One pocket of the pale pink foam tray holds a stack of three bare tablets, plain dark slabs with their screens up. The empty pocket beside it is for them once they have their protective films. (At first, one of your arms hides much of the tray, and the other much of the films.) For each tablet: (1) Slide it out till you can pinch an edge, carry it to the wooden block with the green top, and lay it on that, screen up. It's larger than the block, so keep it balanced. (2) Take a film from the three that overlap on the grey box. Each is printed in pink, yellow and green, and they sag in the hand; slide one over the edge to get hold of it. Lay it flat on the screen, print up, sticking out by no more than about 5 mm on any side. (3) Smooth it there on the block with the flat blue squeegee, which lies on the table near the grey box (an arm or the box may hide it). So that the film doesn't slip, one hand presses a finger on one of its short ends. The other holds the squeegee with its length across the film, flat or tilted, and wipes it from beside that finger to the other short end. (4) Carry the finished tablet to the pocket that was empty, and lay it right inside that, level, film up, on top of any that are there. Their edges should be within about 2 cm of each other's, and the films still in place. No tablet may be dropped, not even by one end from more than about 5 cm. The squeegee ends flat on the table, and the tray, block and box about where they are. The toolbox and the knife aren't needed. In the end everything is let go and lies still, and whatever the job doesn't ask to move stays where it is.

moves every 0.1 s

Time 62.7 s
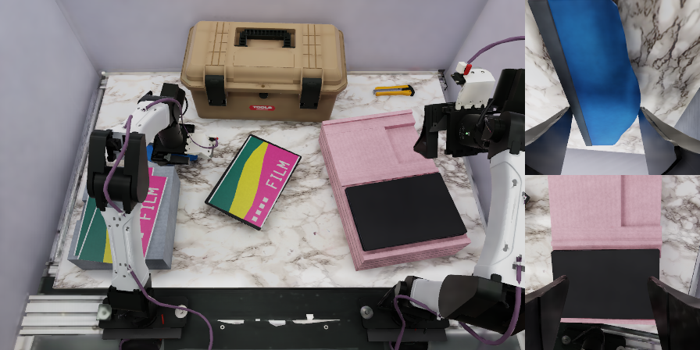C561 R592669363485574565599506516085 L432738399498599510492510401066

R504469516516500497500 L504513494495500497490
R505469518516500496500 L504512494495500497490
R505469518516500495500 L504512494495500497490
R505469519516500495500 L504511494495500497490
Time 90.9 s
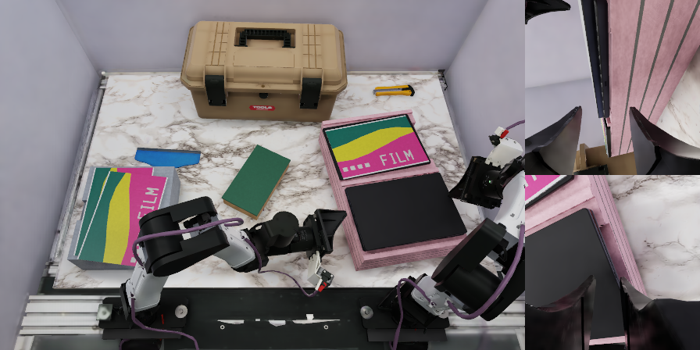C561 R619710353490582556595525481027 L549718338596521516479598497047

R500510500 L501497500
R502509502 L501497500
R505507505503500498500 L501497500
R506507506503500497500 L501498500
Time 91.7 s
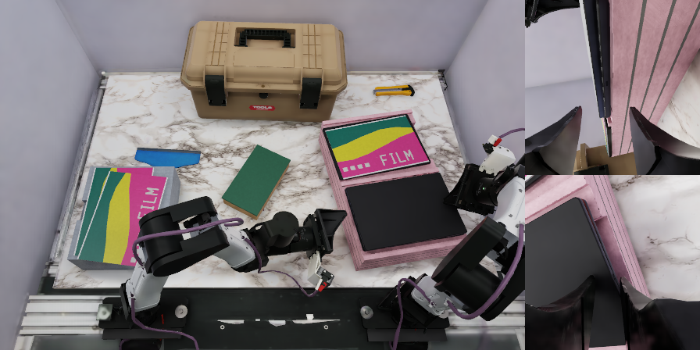C561 R618715352488583554595526480027 L549717338596521516480598497047

R505507507502500498500
R505507507502500498500
R497507504
R488506502
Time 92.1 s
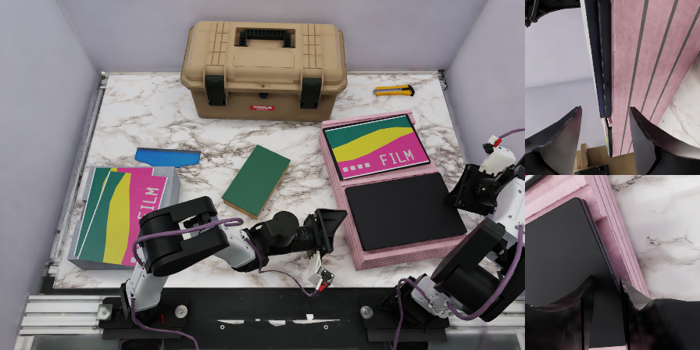C561 R618715352489582556595525481027 L549717338597520517480598497047

R480506500
R473507497
R467507495
R460507493497500506500
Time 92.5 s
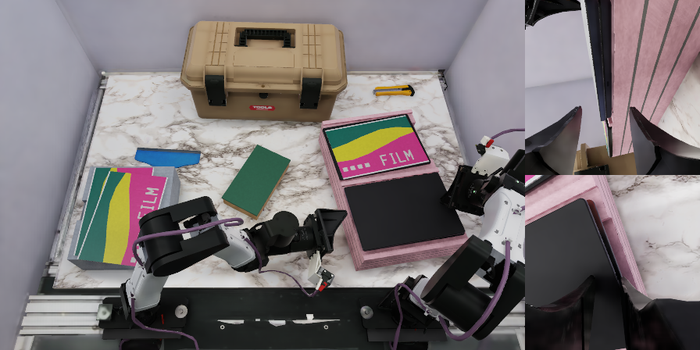C561 R615715352497580559597517482028 L549717338597520517480598497047

R455508490496500508500
R456508488495501509500
R463508488495502510500
R467508488495502510500
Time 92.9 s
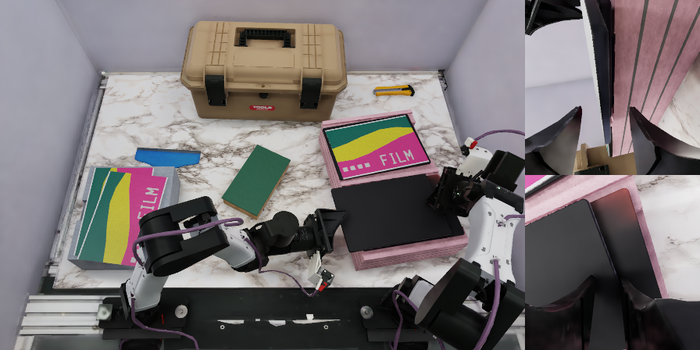C561 R607715351496580560597517483028 L549717338597520517480598497047

R470507489494502509500
R470507489494501509500
R471507489494501509500
R475507489495501509500
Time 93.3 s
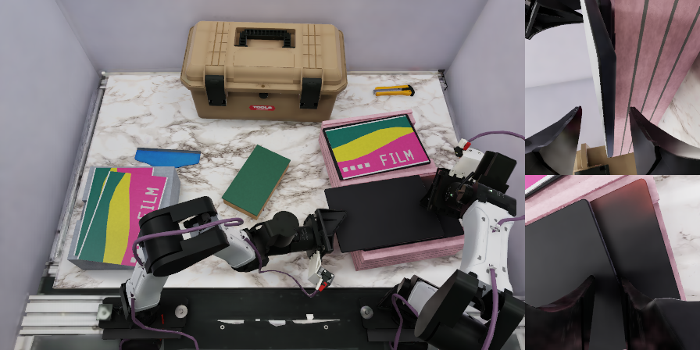C561 R603715350496580560597518482028 L549717338597520517480598497047

R477507490495501508500
R476507490495500508500
R475507490495500508500
R477506490495500508500
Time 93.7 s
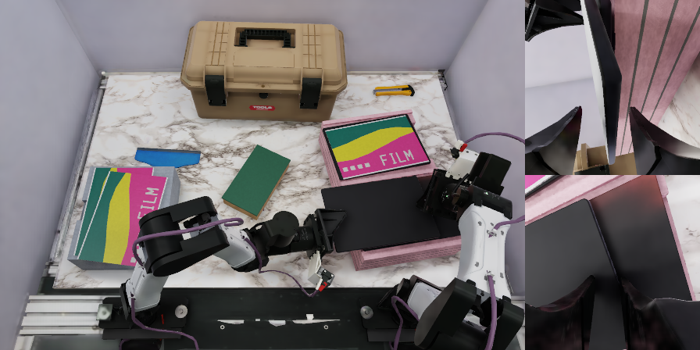C561 R600715349496580560597519482028 L549717338597520517480598497047

R479507491495500508500
R482507492495500508500
R484506493495500507500
R484506493495500507500
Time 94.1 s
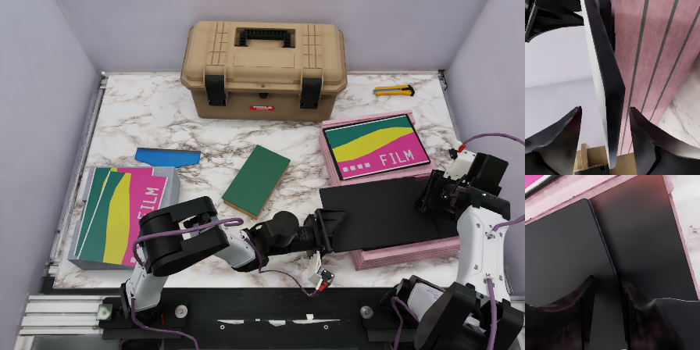C561 R600715349496580559596519481028 L549717338597520517480598497047

R484507493495500507500
R485506493496499507500
R488506493496499506500
R489506493496499506500
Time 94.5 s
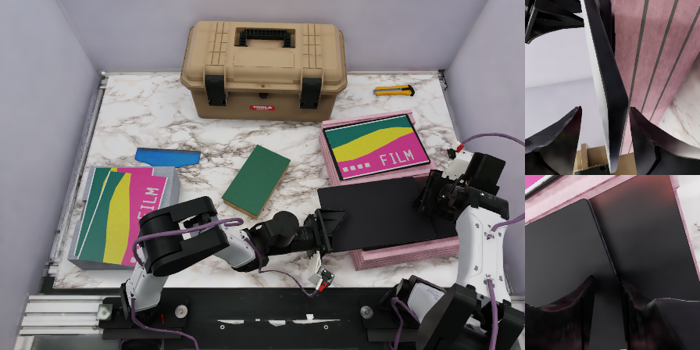C561 R598715349495581559596520480028 L549717338597520517480598497047

R489506493496499506500
R489506493496499506500
R500496497496499506500
R510486501496499506500
R510485502497499505500
R508470505500497502500 L496500501
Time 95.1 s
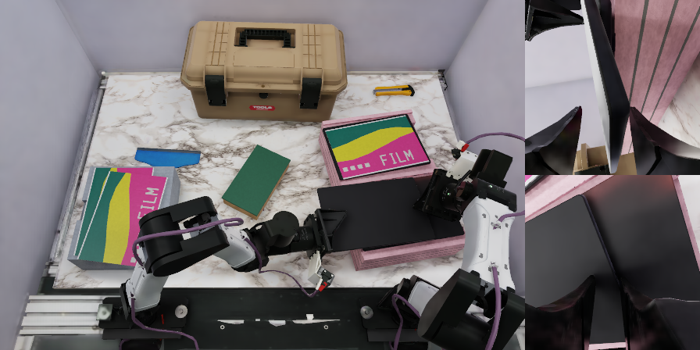C561 R598715347490584553594526478028 L549717338597520517480598497047

R507456508505495497500 L493501503500501500500
R507444512507495495500 L490501504500502499500
R508453512507496495500 L489501503
R506458513508494493519 L490503501500502500483
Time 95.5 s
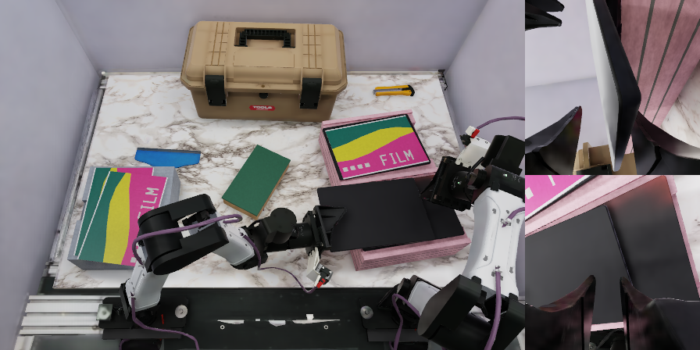C561 R598702349488582556594527481029 L548716340597518516482598498046

R503459516508492491519 L492505497500502501483
R502451521511490489514 L493506496500501502486
R504456522512491489500 L492507498
R505457522512491488516 L492506498
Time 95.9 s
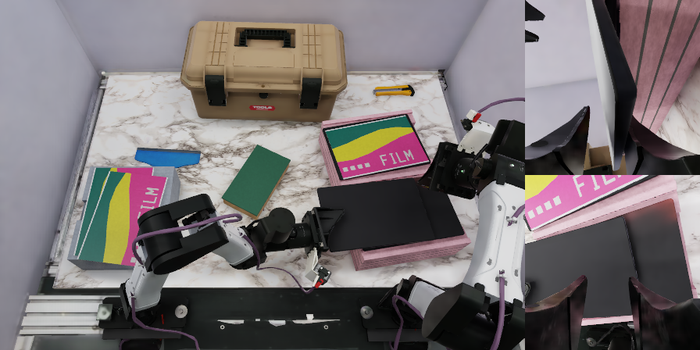C561 R596692352487579559596524489046 L548716339597518515482598498031

R505457522512491488516 L493505498
R503448526514489486513 L496502500
R506454525513491487500 L498498501
R506454524513492487517 L499496501
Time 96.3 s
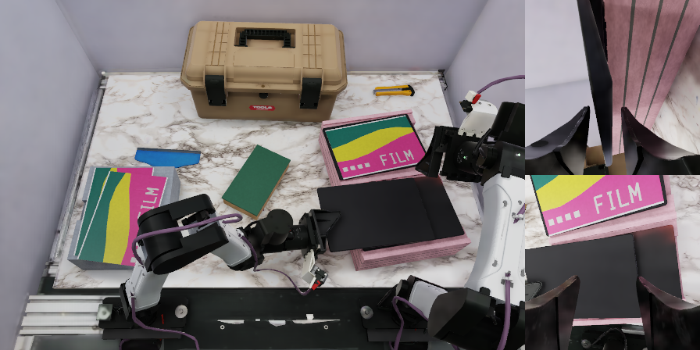C561 R594681357486575565598519500064 L546718339597520515480598498031

R506455524513492487516 L500496501
R505449526514491485512 L500498500
R507455523514493486500
R507457522513493486509
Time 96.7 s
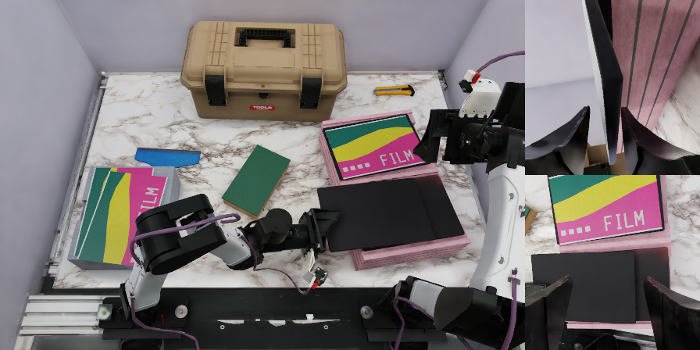C561 R592670362484570569599513510078 L546717339597519515481598498031

R508459521512494487509
R509466519511495488507
R511473516510497489500
R512483510507499491500 L500501500499500500469
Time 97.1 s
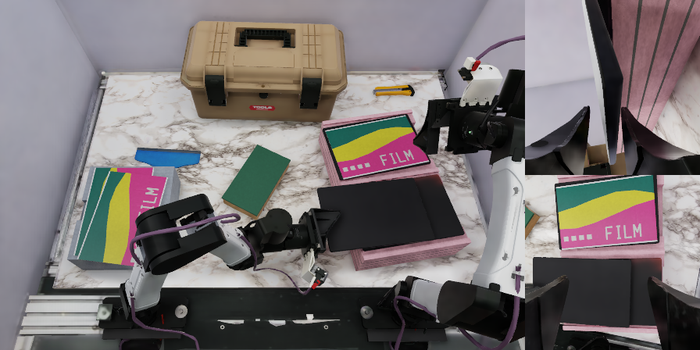C561 R591665364483568571598509515085 L546717339597519515481598498026

R512485510507500492500 L500501500499500500469
R512484511507501492500 L500501500499500500480
R512484512508501492500 L500506499499500502487
R511485511508501493500 L500507499499501502488
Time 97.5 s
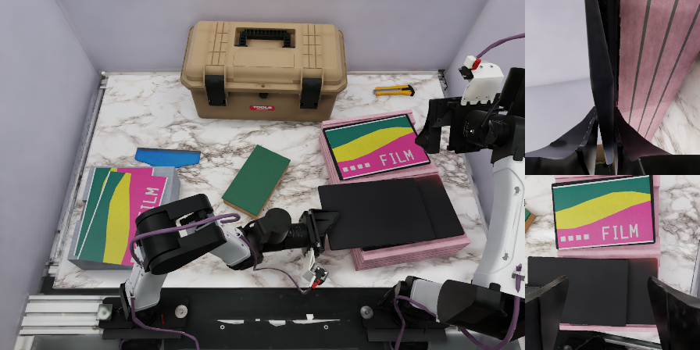C561 R592663365485568572599506516085 L546715339597517515483598499013

R508488509506500494500 L500507499499501502488
R506492507505500496500 L499496499499501499490
R504494505503500498500 L499487499500501496490
R502498503 L498481498500501494490
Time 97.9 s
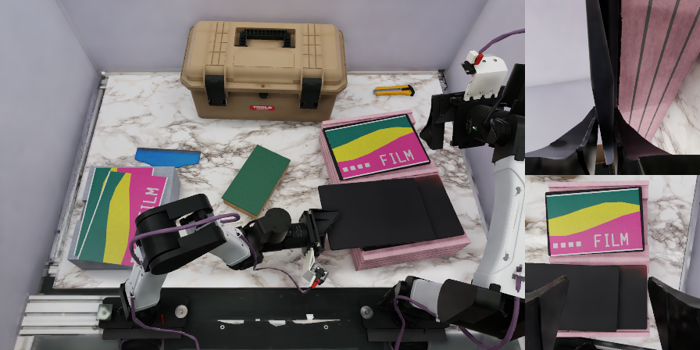C561 R594661367488565575599500516085 L546715339597516515484599499012

L498481498500500494490
L498480498501500494489
L497483499501500494491
L497481499501500494491
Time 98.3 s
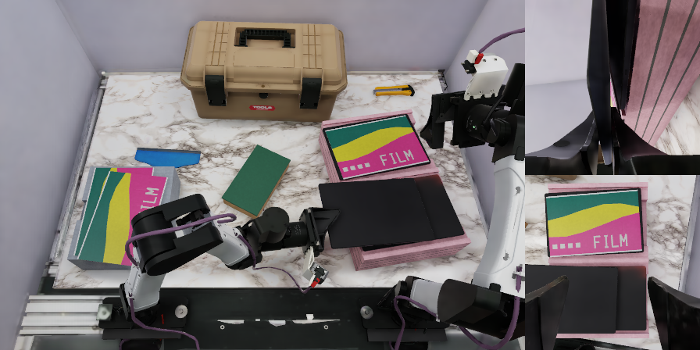C561 R594661367488565575599500516085 L546712339598514515486599499010

L497478499501500493491
L498475500501500492491
L499473500501500491491
L499474500501500491491
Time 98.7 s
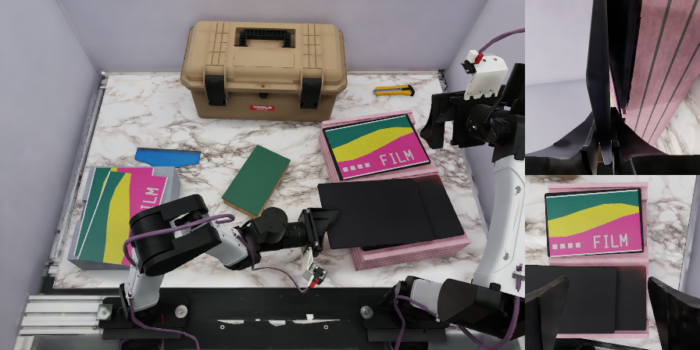C561 R594661367488565575599500516085 L545712338598513515487599499010

L499472500502500490491
L499470500502500490491
L500470501502500490491
L500470501502500490491
L500471501502500490491
L500471501502500490491
L500471501502500490491
L500471501502500490491
L500472501502500490492
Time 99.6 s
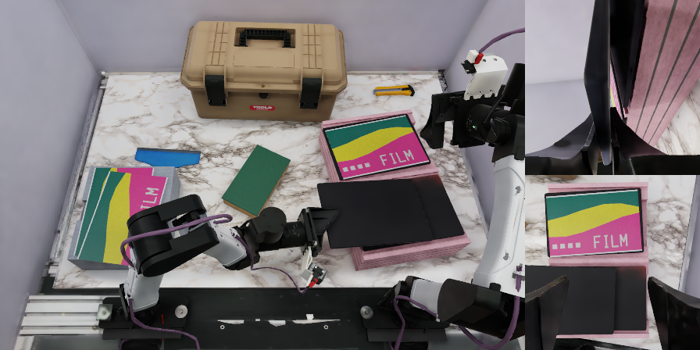C561 R594661367488565575599500516085 L545710338598512514488599498009

L501475501502500491492
L502476501503500492492
L502476501504499492492
L502477502505500492492
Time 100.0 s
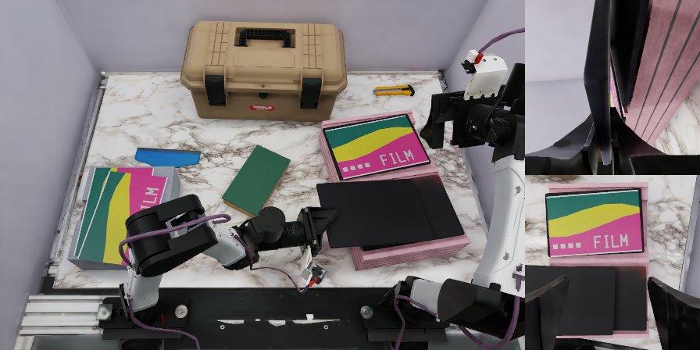C561 R594661367487565575599500516085 L545710338598512514489599495009

L502477502505500493492
L502478501505500493492
L502481501505500494492
L502485501504500495492
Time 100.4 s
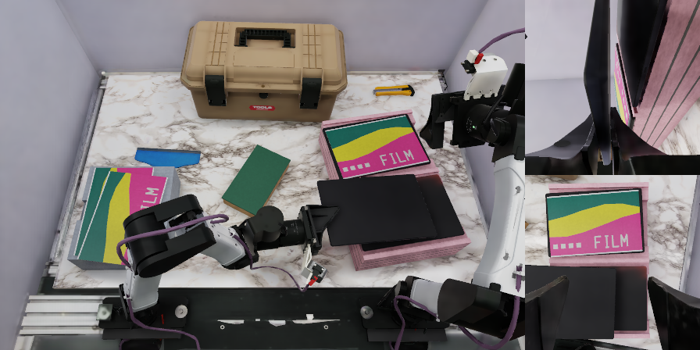C561 R594661367487565575599500516085 L545706338599507514494600497009

L502491501503500497492
L502497501
hold
L502501501
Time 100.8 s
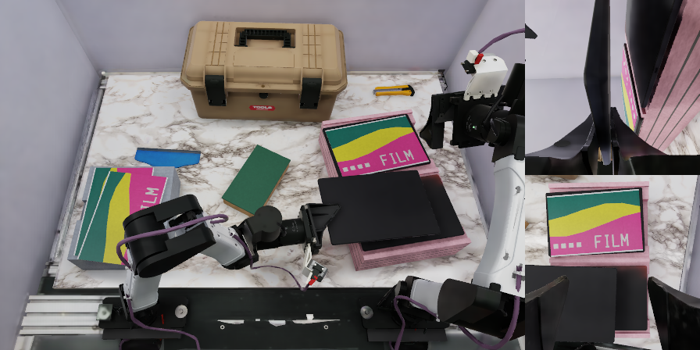C561 R594661367487565575599500516085 L545704338599504514496600499009

L502501501
L502502501
L502502501
L502502501
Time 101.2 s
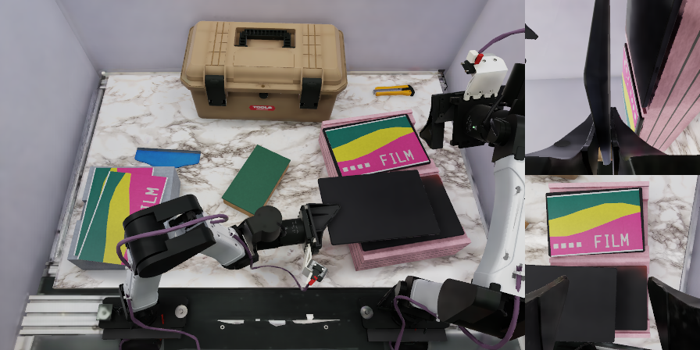C561 R594661367487565575599500516085 L545704338599504514496600500009

L502502500
L502502500
L501502500
L501503500
L500504499
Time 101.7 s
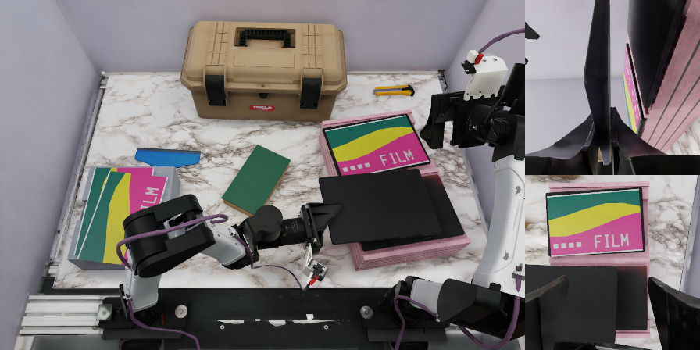C561 R594661367487565575599501516085 L545704339599504514496600500009

L500504500
L500503500
L500503500
L500502500
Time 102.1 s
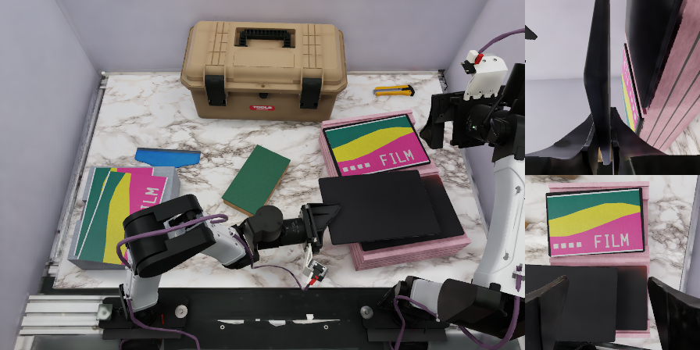C561 R594661367487565575599501516085 L545704339599504514496600500009

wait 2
L492500499
L484499497
L468498497500497500492
L452497497500494501492
L443495502500486500492
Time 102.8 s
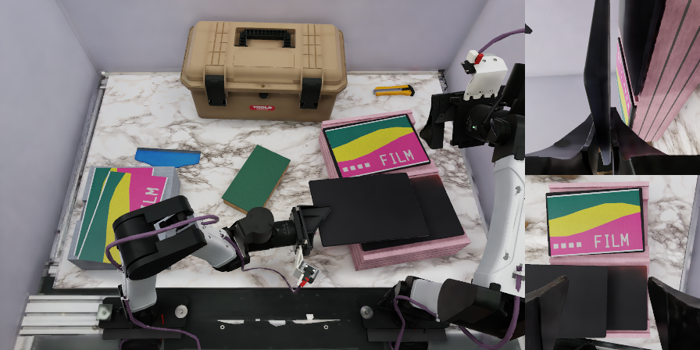C561 R594661367487565575599501516085 L540706338599507516493600498009

L443492508500480499492
L445494515500474499492
L443499518499470500492
L442504519498468501492
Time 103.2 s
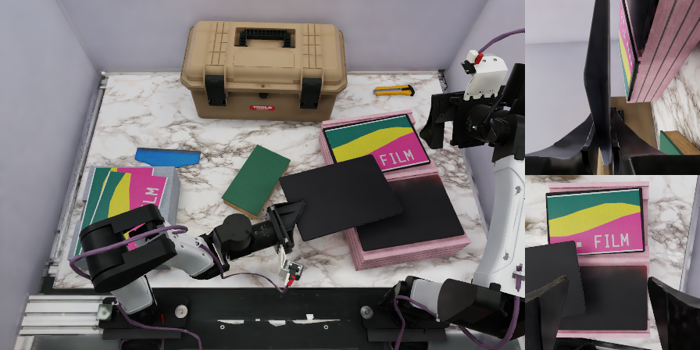C561 R594661367487565575599501516085 L524703341593507537493600498009

L440507519498468502492
L440509518497468502492
L438512517496468503492
L437515517495467503492
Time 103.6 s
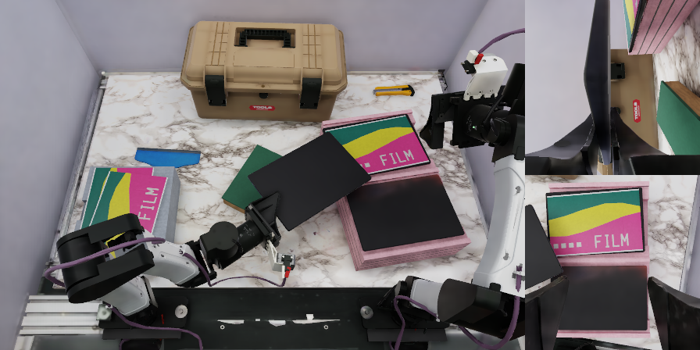C561 R594661367487565575599501516085 L510701347579506561494600497009

L436517516495467504492
L437519515494467504492
L437522514494468505492
L447530510493474506492
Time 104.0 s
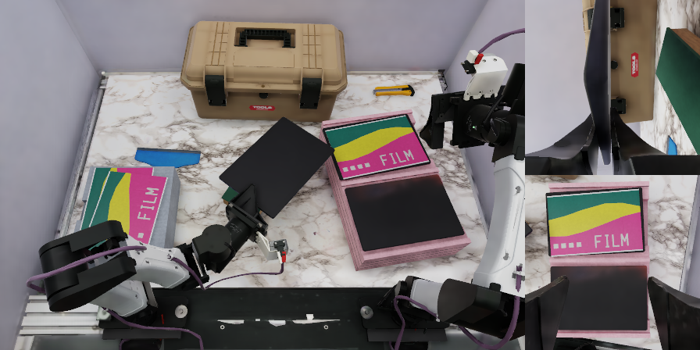C561 R594661367487565575599501516085 L496701352559507580496600494009

L455539507492479507492
L469546502491487508492
L477550500491491509492
L481543498492494507492
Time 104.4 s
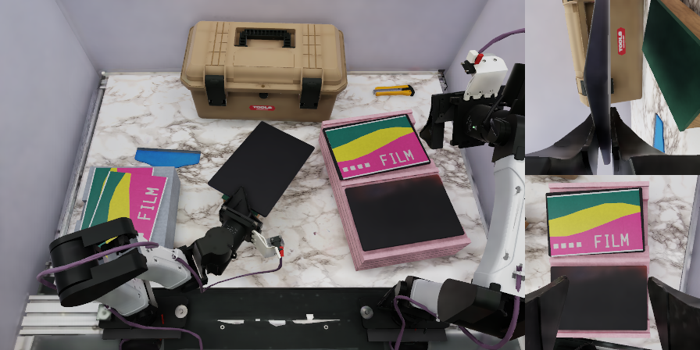C561 R594661367487565575599501516085 L491709353550514585492599488009

L483531498494495504492
L483519498496495502492
L484513498498496501492
L484515498498496502492
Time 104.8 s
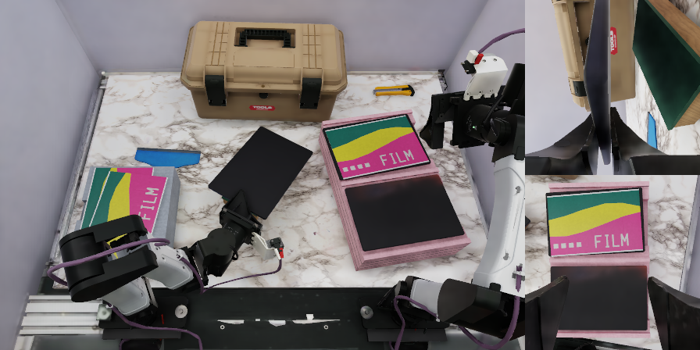C561 R594661367487565575599501516085 L491711353550515585492599487009

L484516498497496503492
L484518498497496504492
L485517498497496505492
L489512499498496504492
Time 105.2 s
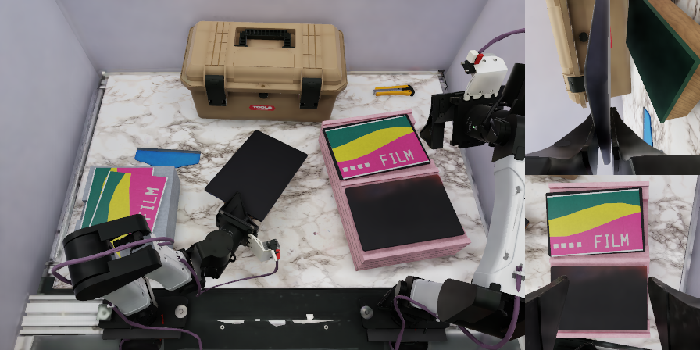C561 R594661367487565575599501516085 L488714352548518586490598485009

L494505500499498501492
L498500500
hold
hold
